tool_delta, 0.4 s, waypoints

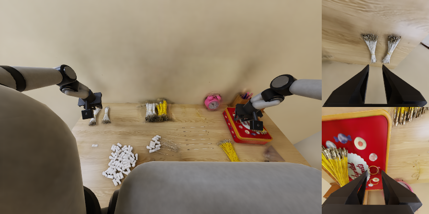R 432 477 368, 1 99 11, -99 -1 15, 35. L -355 445 426, -5 97 25, -98 0 -22, 33. Base. Camera 543, 0 72 70, 100 0 0

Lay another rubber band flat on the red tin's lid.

R485561480500500500502 L500500500501500500501 B500500499
